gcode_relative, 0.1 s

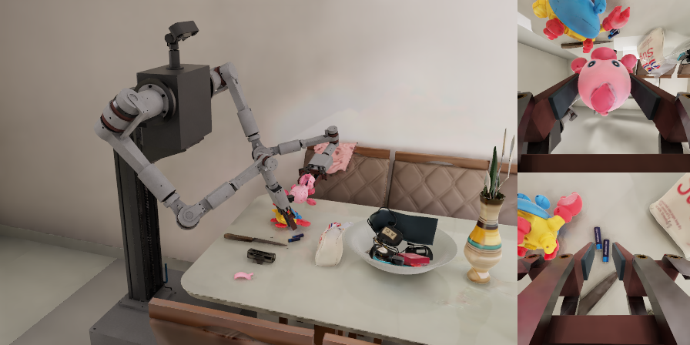R 468 10 72, 30 30 -91, 70 -72 0, 26. L 473 212 173, -15 -95 -29, 99 -16 0, 64. Camera 944 -1678 926, -32 88 -34, 94 34 0

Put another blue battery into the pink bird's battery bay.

T1 G91 G1 X-0.6 Y-0.9 Z-0.7 A0.0 B0.3 C-0.1 S27.0
T2 G91 G1 X0.0 Y0.0 Z0.0 A0.0 B0.0 C0.0 S21.9
